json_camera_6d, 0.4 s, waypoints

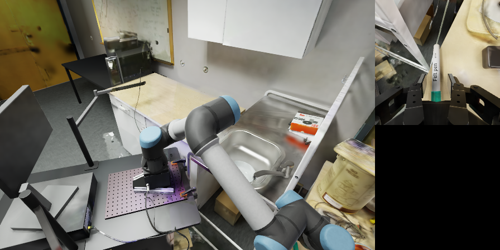R 440 445 736, 15 48 86, 95 19 -27, 34. Camera 833, 0 -80 -60
{"arm": {"position": [0.440, 0.445, 0.736], "rotation": [0.291, -0.857, 0.426, 0.945, 0.188, -0.268], "gripper": 0.034}}

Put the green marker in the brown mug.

{"arm": {"position": [0.439, 0.454, 0.744], "rotation": [0.292, -0.857, 0.424, 0.945, 0.190, -0.266], "gripper": 0.034}}
